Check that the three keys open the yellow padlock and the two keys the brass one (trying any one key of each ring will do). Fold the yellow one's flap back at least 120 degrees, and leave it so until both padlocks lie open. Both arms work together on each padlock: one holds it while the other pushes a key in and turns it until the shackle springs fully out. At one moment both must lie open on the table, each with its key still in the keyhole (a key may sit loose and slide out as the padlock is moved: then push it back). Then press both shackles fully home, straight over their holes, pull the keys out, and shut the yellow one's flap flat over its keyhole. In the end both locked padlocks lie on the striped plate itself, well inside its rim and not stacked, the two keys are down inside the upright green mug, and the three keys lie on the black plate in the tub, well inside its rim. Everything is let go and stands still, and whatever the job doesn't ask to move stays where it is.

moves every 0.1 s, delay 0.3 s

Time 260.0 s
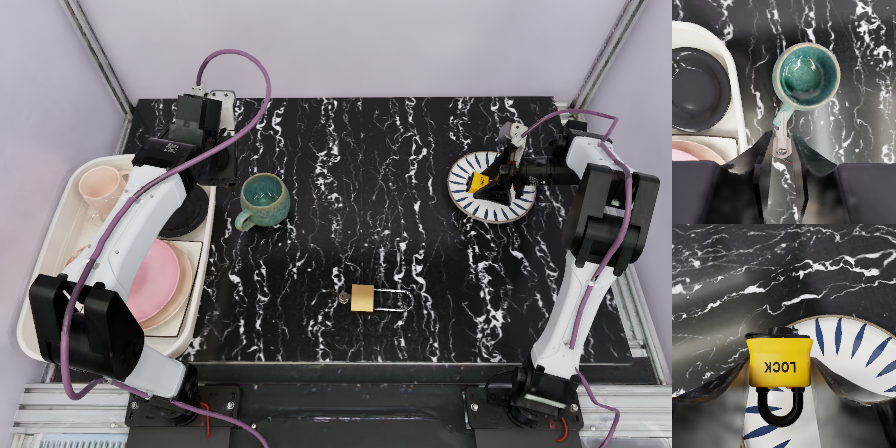C560 R571721402412538529534505594047 L445688390507575566599500489018

R505505503 L442514501487489504490
R503500503 L446514501488490504490
R500497502 L445517500487489503490
R499498501 L445519499487490503490
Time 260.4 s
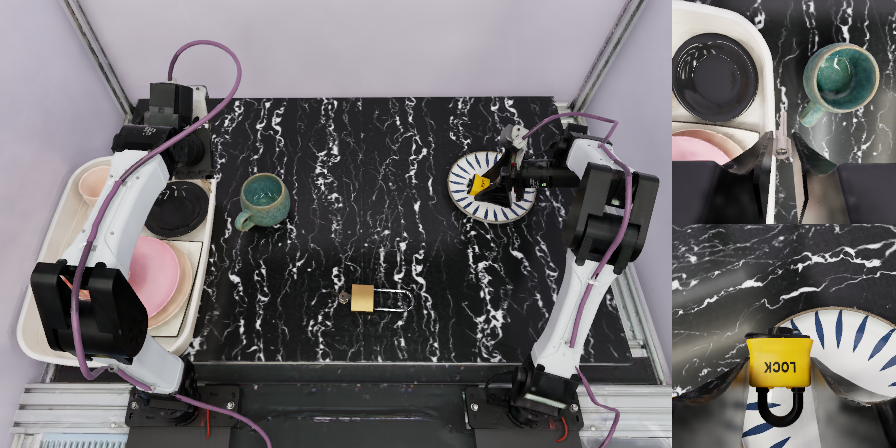C560 R572724402413538530535507593047 L432689393502580560600499499018

L449519499488491503490
L452523497489491503490
L459525495489493503490
L464524495490494503490
